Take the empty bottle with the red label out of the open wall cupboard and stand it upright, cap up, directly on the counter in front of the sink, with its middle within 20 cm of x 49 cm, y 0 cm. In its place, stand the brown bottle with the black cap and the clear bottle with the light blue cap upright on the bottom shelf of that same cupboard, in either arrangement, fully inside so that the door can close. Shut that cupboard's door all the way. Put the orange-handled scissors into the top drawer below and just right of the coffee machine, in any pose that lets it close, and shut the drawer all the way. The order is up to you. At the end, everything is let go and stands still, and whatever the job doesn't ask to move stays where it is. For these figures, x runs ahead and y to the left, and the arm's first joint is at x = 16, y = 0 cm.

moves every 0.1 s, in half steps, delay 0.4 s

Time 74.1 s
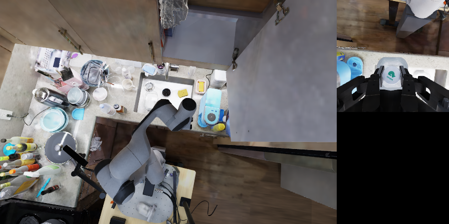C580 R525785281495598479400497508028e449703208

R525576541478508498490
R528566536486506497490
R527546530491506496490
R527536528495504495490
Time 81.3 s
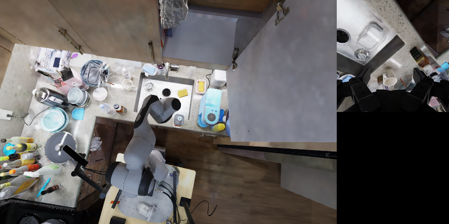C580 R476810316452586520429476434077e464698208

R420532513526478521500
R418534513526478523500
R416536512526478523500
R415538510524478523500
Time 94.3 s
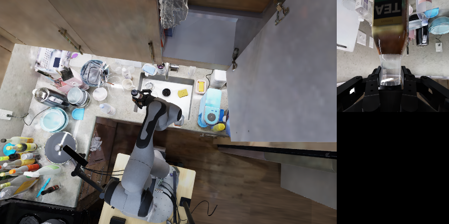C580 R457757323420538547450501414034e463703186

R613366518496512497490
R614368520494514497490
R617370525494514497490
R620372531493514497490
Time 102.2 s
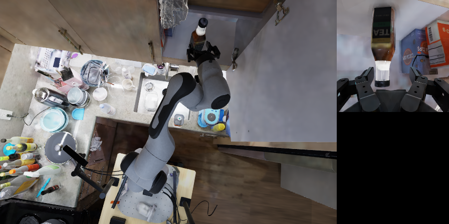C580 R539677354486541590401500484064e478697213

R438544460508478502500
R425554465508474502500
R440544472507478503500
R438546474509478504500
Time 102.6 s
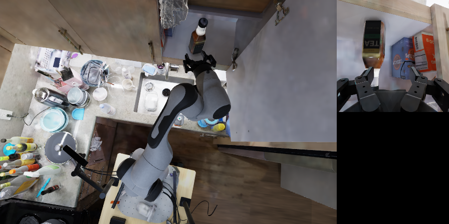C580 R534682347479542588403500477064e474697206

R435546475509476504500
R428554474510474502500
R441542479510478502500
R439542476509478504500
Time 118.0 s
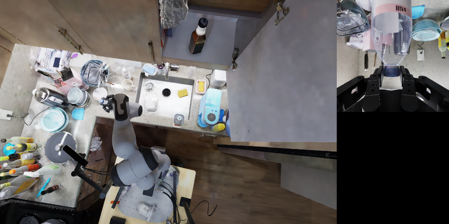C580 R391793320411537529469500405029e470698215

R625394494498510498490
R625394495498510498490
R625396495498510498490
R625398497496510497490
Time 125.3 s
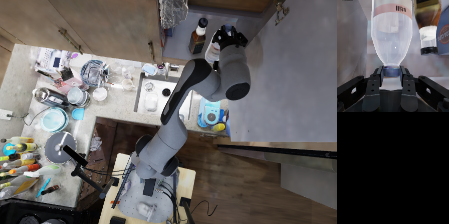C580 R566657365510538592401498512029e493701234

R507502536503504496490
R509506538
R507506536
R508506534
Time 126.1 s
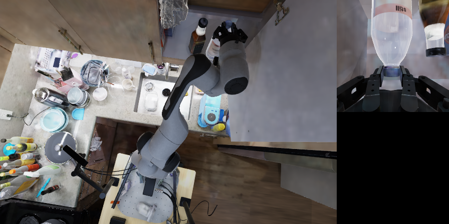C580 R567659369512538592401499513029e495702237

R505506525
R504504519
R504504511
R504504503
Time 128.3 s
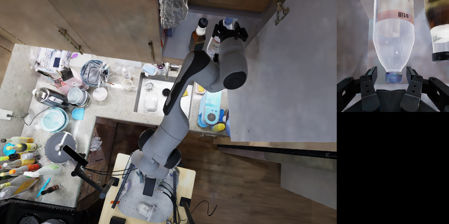C580 R569661373513539591401500515053e496704241

R496490501
R497496504
R497500506
R494502477
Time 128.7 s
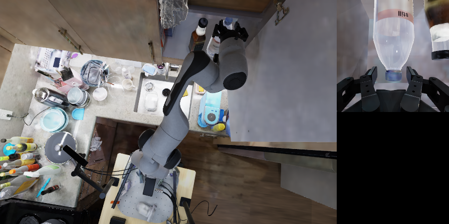C580 R568660372514538591401500515053e496703240

R490502445
R486502416
R486506416
R486510404
R485516399
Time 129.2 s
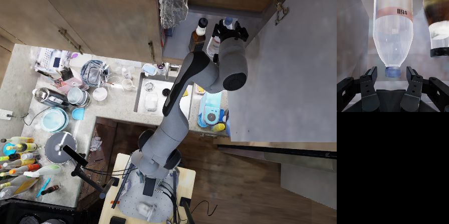C580 R568659371514538592401500515053e495703238

R488522394
R488524412501496496500
R491524409503496494500
R491524407503496494500
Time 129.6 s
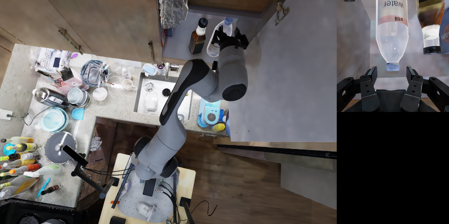C580 R566656359514537592401498516053e490700229

R493522399505496495500
R494520415505496497500
R495518411507496495500
R495520409509496496500
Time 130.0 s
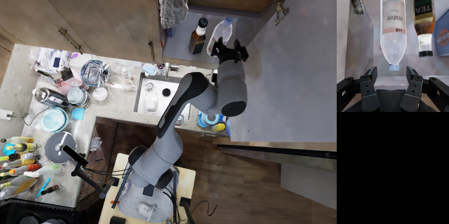C580 R566657347514538592401499516053e485698218

R498522402509496496500
R500520416509496496500
R499520412509496496500
R499520410511496496500
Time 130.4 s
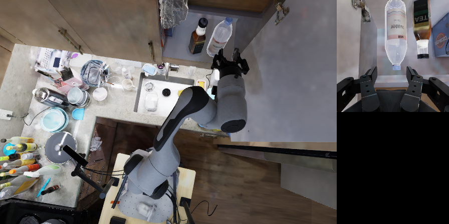C580 R566658333515535592401499516053e480697208

R500520402511496496500
R499520418509496496500
R498518414509496494500
R494520413509494494500
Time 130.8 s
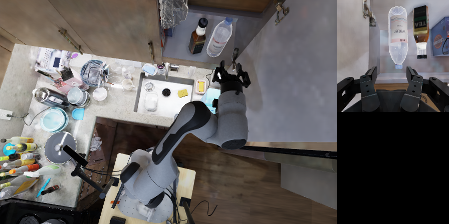C580 R567658321515532593401499517053e477698199

R496520406509494494500
R495520420509494496500
R494518415509494496500
R494518413509494496500
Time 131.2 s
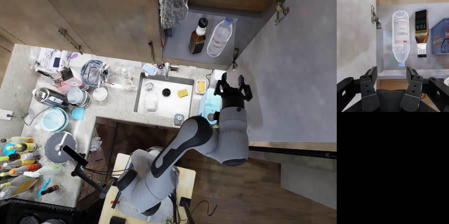C580 R569659308516528594402499517053e473700191

R496518406509494496500
R495518420509494496500
R495518418509494494500
R494518415511496494500
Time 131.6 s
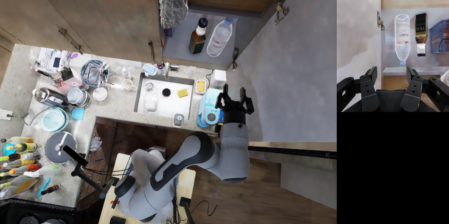C580 R570659298516526595401499517053e471703185

R495518407511496494500
R494518424509496494500
R493516419509494494500
R493516417509494494500
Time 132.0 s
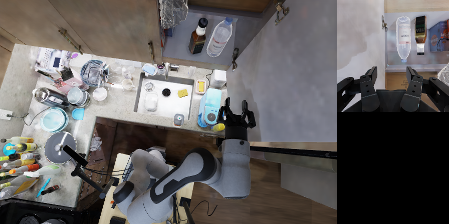C580 R571660284517522596402498517053e468706178

R497516410511494494500
R496516424509496494500
R497516422509496494500
R495516418509496494500
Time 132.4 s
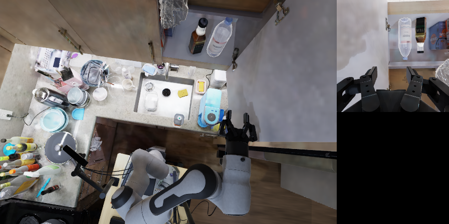C580 R572660271516518597401498517053e465709173

R497518410509496494500
R496518424509496494500
R508516426510494492500
R518516426510492492500
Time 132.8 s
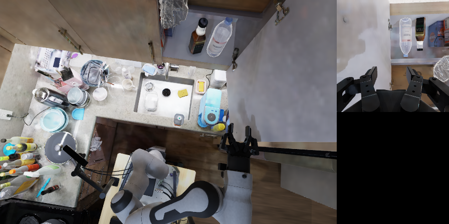C580 R573661261516515598401498517053e464712169

R529516422512490492500
R526508440512492492500
R543498457514488492500
R558492474514484492500
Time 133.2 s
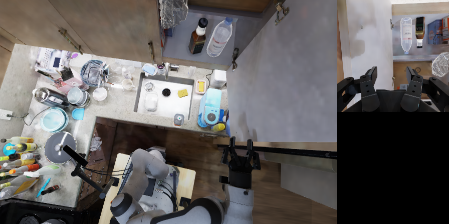C580 R575663247516511598401497517053e464715165

R576490484516480491500
R569490491512482492500
R581488501512482492500
R588486511510484492500
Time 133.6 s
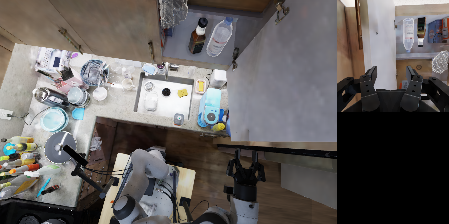C580 R580665239514507599401497514053e468717162

R595484514510486492500
R584484516508488491500
R576484517506490491500
R565482512506492491500
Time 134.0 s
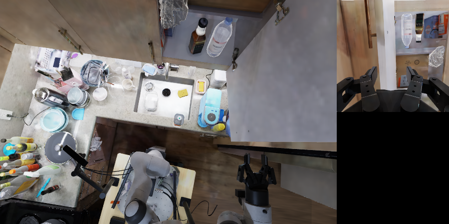C580 R591665237505500600400496505053e481718159

R557482509504492491500
R549484507504494491500
R542486506504496491500
R535490507502496492500
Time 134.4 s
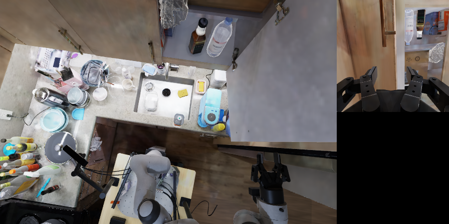C580 R602665238499496600400496498053e495719161

R529492508502498492500
R527494507500498492500
R527494507500498492500
R527496507500498492500
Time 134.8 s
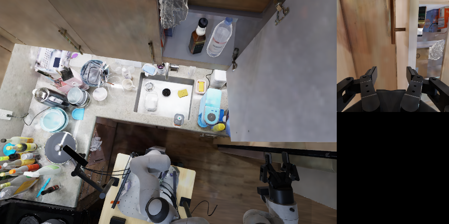C580 R608664238495493600400496495053e503720163

R523496506500498492500
R517498507500500492500
R511498506497500493500
R507500505497502493500
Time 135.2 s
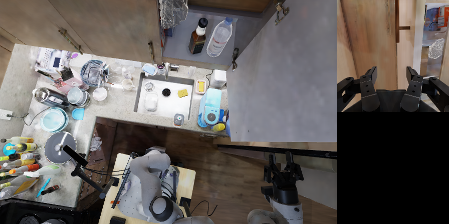C580 R611663238493492599400497493053e507721165

R506500503497502493500
R507502503497502493500
R507502505497502493500
R505502505497502495500
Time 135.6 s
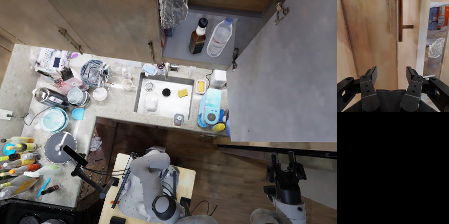C580 R612663239492491599400497492053e510721166

R503502507
R501500504
hold
hold
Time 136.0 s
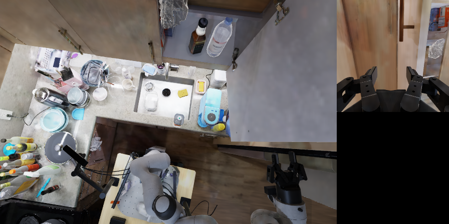C580 R613663239493492599400499493053e510721166

hold
hold
hold
hold
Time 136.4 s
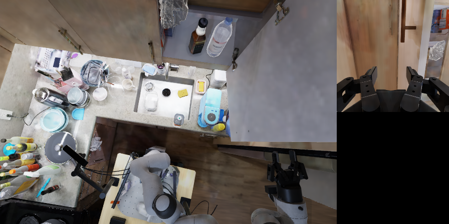C580 R613663240493493600400500493053e510720167

hold
R489500526502498500460
R481500555502496500460
R474500585502494500460
R476500583502496500463
R464500581502498500477
R449498574504500501488
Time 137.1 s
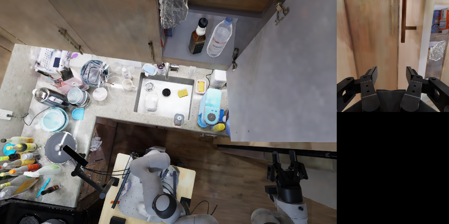C580 R613663241493493600400500493038e510720167

R456498551
R450502529
R447506512504504503500
R438506506506504503499
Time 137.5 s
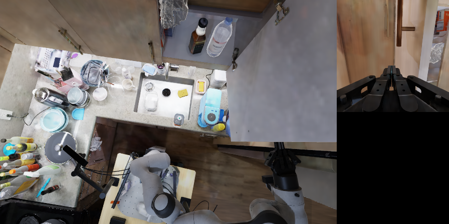C580 R608663252489494599401501489002e508718168

R429504509506502503499
R418504515506500503499
R408502521507498503499
R401502526510498502499
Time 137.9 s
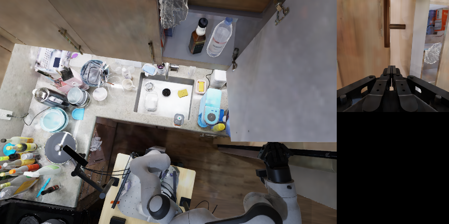C580 R601663256489494599401501489002e503717167

R393500526512496502499
R385500527512496502499
R379500526512496502499
R405500518512496502499
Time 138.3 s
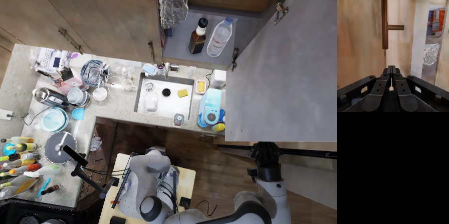C580 R591663259490496599401500490002e493716164

R404500522512496502499
R403500526512496502499
R417498521510498502499
R407498527510498502499
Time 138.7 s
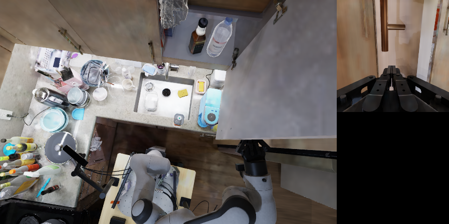C580 R579663263489494599401500489002e486717161

R400498532510498502499
R409500529510498502499
R403502536508498502499
R398502542508498502499
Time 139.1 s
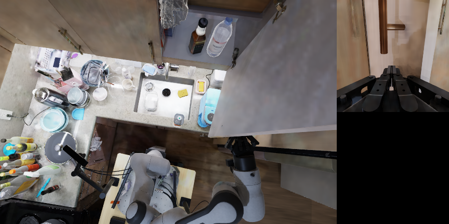C580 R570663267487493599401500487002e480718159

R405502541508498502499
R402504546508498502499
R402504553508498502499
R409506548508500502499
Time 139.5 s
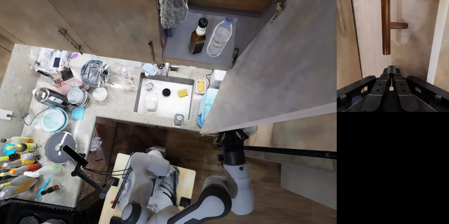C580 R560663272486491599401500486002e476720157

R410506554508500502499
R412506556508500502499
R418506554506500501499
R420508558506500501499
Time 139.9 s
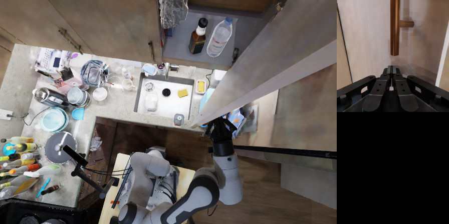C580 R548662282484489598401500484002e473721157

R422506565506498499499
R429506562508498500499
R431506572506498499499
R434504581506498501499
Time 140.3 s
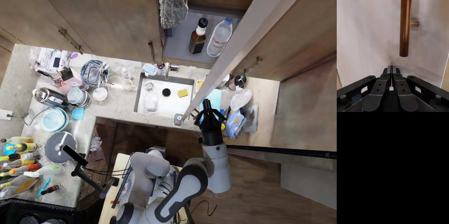C580 R540662290484488598401499483002e472720157

R442504579
R447504588504498501499
R449504594
R458502590504500501499
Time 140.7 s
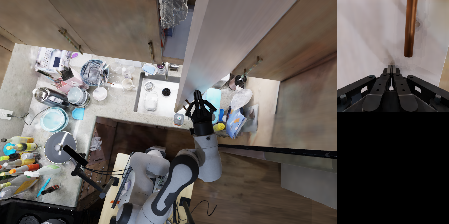C580 R532662299482485597402500482002e474719158

R463500595
R469496600504500501499
R474494595
R478494602504500501499
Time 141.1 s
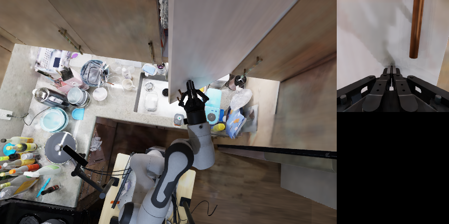C580 R525663310480484597402500480002e478716162

R484492605
R489492600
R497492603504502501499
R503492600
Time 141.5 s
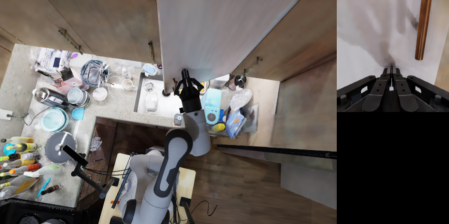C580 R521664322478482596402500478002e482711168

R506492595
R507492571
R504490562502502502499
R504490552
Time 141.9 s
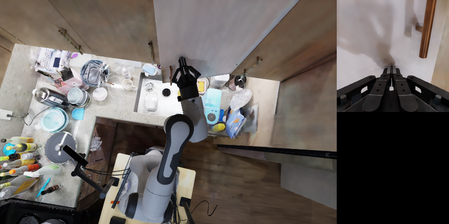C580 R519664336477481595403500476002e485706178

R502490545
R498490540506500503499
R497492536
R496492532
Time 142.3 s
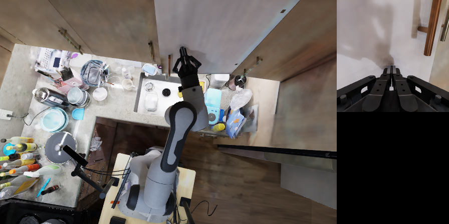C580 R520664345477482596403500477002e487702186

R496492530
R497492528
R497492528
R495492524
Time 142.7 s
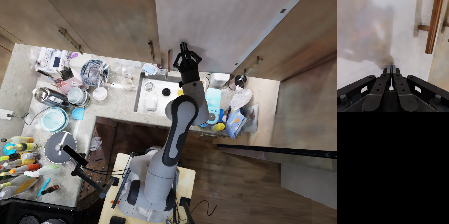C580 R521664350477480595403500477002e488701191

R494492519
R493492513
R494492509
R495494507
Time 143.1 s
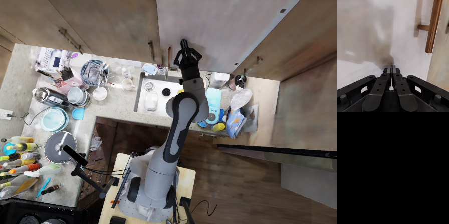C580 R521664353477480595403500477002e488700193

R493494505
R495496505
R495498505
R497498504
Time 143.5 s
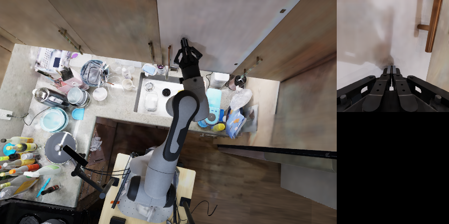C580 R521663354477480595403500477002e488700195

hold
hold
hold
hold
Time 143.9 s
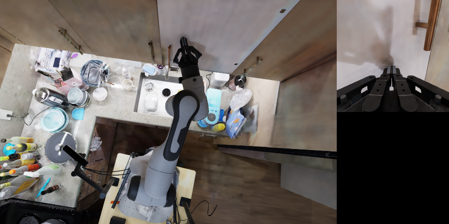C580 R520663354477479595403500476002e488700195

R497508471500500500540
R495516442500500500540
R491520421500500500540
R485528395500500500540
R478534380500498498540
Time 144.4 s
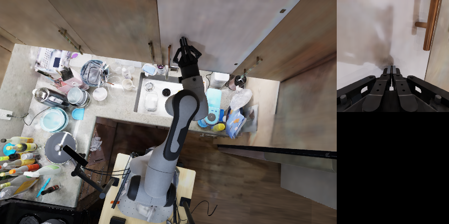C580 R520663354477479595403500476008e488700194

R471538374499498496540
R469538394497498495536
R469538407497498495525
R470536421497496495513
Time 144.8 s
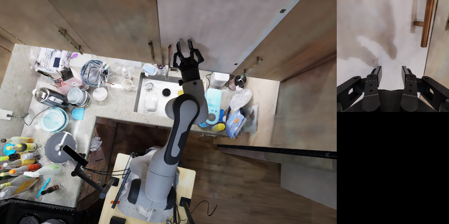C580 R521663346479477595403498478055e488702187

R472536432495498495500
R475534438495498495500
R476532443494498497500
R478528447494498497500
